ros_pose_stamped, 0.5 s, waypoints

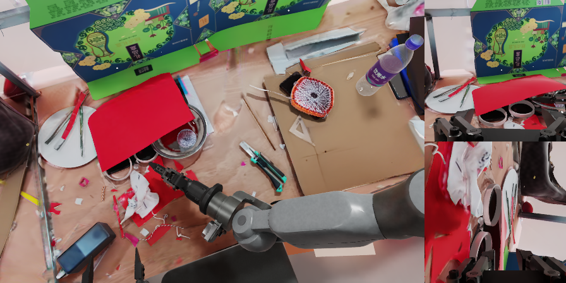R 590 89 69, 75 59 -29, 15 28 95, 29. L 409 201 179, 95 -16 -28, -17 -99 1, 89. Camera 388 2 772, 29 -11 -95, -33 -94 0
right_pose: {position: {x: 0.5905, y: 0.0886, z: 0.0688}, orientation: {x: 0.306, y: 0.742, z: 0.518, w: 0.295}}
right_gripper: {position: 0.0291}
left_pose: {position: {x: 0.4092, y: 0.2006, z: 0.1787}, orientation: {x: 0.797, y: -0.063, z: 0.598, w: 0.056}}
left_gripper: {position: 0.0894}

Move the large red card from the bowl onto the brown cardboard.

right_pose: {position: {x: 0.6406, y: 0.1312, z: 0.0415}, orientation: {x: 0.305, y: 0.742, z: 0.519, w: 0.295}}
right_gripper: {position: 0.0278}
